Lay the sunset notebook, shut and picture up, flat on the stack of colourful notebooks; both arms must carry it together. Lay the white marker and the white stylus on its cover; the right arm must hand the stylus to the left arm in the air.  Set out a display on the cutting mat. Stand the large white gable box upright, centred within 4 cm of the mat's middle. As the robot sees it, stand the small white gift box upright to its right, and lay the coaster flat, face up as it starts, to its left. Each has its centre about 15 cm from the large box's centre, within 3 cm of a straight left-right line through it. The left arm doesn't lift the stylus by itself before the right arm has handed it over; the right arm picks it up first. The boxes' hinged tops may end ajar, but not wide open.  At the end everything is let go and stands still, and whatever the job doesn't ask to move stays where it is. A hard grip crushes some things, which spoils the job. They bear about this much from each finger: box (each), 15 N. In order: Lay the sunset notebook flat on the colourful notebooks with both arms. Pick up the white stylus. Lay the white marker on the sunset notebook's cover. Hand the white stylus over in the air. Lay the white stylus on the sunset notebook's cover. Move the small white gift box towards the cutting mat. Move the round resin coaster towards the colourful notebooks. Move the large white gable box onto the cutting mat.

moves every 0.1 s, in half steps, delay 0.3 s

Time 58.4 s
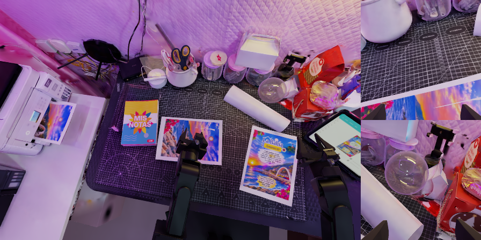C571 R600666284488516598595474516052e621674163 L502676291511541590593528476060e466675179

R462542478506470475500 L490512461503512530500
R464540479508472474500 L492512461503512530500
R462538479508472474500 L492512459502512528500
R461538482508472474500 L492514459502512528500
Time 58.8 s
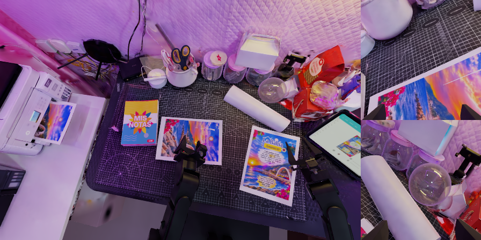C571 R591670281471510595584455530052e628672161 L500679284508541591583548471060e459671173

R463534483510472474500 L492514459503512530500
R464528487510472474500 L492514461503512530500
R466524489512472474500 L494512458504512528500
R466524489512470474500 L492514459502510528500
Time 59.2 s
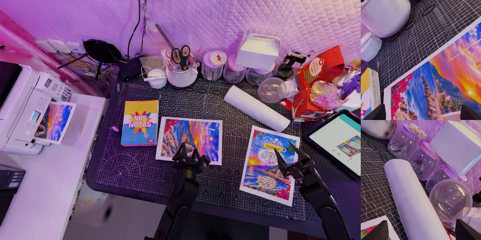C571 R581675276454508589568439540052e633669163 L497682277505540591569565468060e453667167

R466528487510470474500 L494516458500510528500
R468526489512472474500 L494514460502512528500
R466526489512472474500 L492512461502512528500
R466528487512472474500 L490516459502512528500
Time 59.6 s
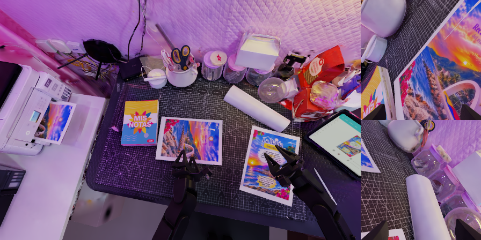C571 R572679273438508578547424545052e638667168 L496685270503539592551578465060e448663162

R466526489512472474500 L490516459502510528500
R468528489512472474500 L490522459500510528500
R468526491512472474500 L492520459500510528500
R470528490512472474500 L488524459498510529500
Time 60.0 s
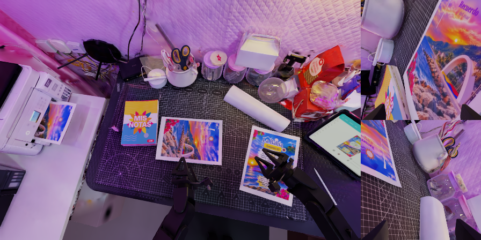C571 R563682270425512565524413543052e641666175 L494687263501536593532588466060e444659159

R469528493512472474500 L487528457498510529500
R469532495512472474500 L488524463500510526500
R469530497512472474500 L491524467497508521500
R467530499512472474500 L493514479498506512500
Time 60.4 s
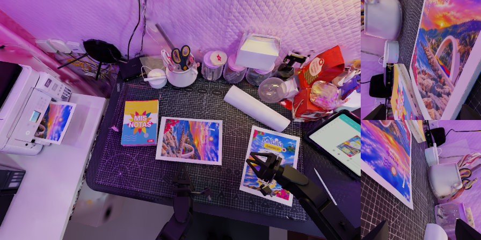C571 R554686267416519551500407536052e642664184 L492689256500533594511594467060e441655155

R467526499510474476500 L496510486497504507500
R476516502506484485500 L497506492
R478512501506486489500 L497504494
R482516499506486487500 L497504494
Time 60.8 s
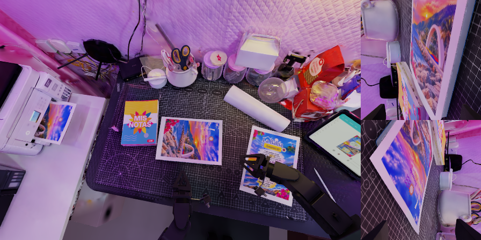C571 R547691266412531536477406524052e642663193 L491691252500534594502594467060e439653154

R482516503504488489500 L497504494
R482510503505490491500 L497504496
R488510502503492491500
R490508502503492493500
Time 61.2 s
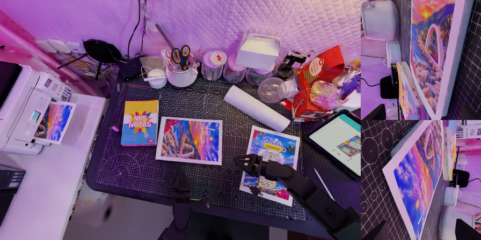C571 R543693265411536530468407517052e641662199 L491692252500534594501594466060e438652154

R490508504505492491500
R488512504503492491500
R490506504501492494500
R497506507
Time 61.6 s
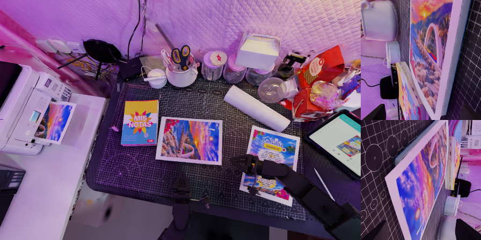C571 R540694265412539526463408512052e640661202 L491692252500534594501594466060e438652154

R501504506
R501506506
R501504504
R501504506
